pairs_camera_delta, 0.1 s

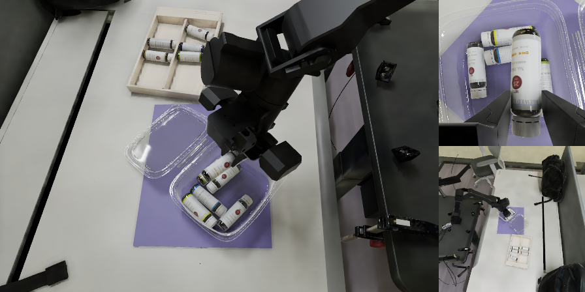R 21 18 508, -34 66 67, -62 -69 36, 22. Camera 577, -2 -45 -89

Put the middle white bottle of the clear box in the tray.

position x=+0 y=+0 z=+0 grip=-5
